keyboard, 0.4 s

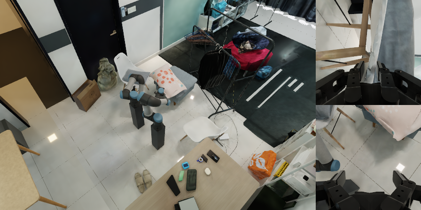R 16 2006 1678, -9 87 48, 97 19 -17, 85. L -397 2301 2094, 7 21 98, 1 -98 21, 23. Camera 2728, 0 80 60, 100 0 0

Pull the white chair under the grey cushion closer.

R> a11 f8 w10 i1 q3 l1 L> a15 s17 x23
